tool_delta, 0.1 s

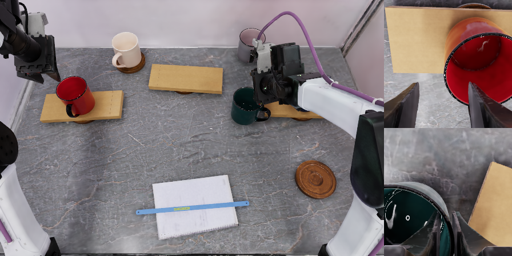R 194 648 476, -19 75 63, 96 0 29, 9. L -396 559 476, -3 92 39, 100 0 9, 40. Camera 718, 0 87 49, 100 1 0

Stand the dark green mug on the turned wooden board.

R510500497500504500491 L500500500500500500501
